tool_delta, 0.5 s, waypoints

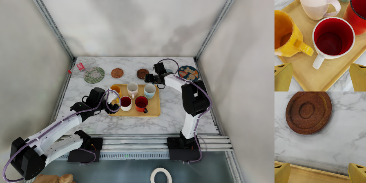R 113 785 564, -29 80 52, 96 28 10, 71. L -138 718 337, 48 73 49, 72 -1 -70, 69. Camera 852, 1 86 50, 100 -1 0

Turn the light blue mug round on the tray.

R503503509506498496501 L500500500501499499501
